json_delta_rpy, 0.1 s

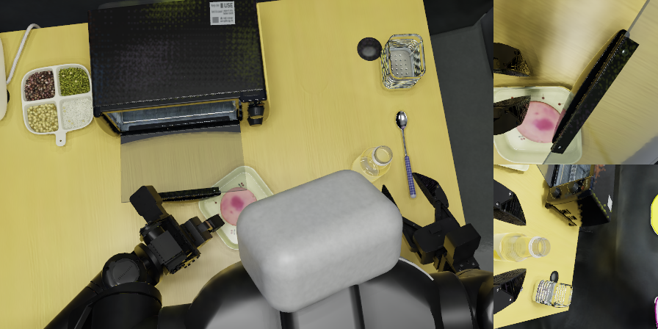R 215 -242 212, 88 23 -42, 26 -97 0, 59. L 185 136 21, 19 -32 -93, 47 -80 38, 26. Camera 82 71 1339, 18 -2 -98, -12 -99 0

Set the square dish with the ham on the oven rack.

{"right": {"grip": 0.65}, "left": {"position": {"x": -0.2, "y": 0.1, "z": 0.6}, "grip": 0.00}}
